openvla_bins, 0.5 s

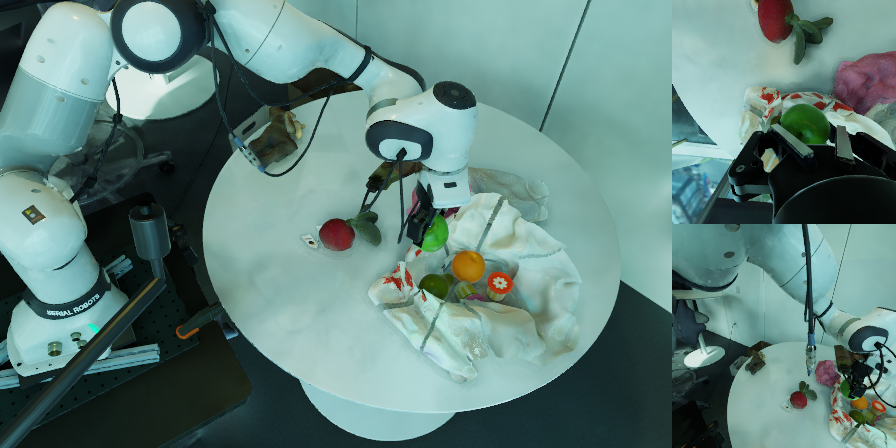R 189 16 1087, 2 63 78, 62 -62 49, 74. Camera 999, 0 -64 -77

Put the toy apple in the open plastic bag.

134 155 157 129 133 135 96
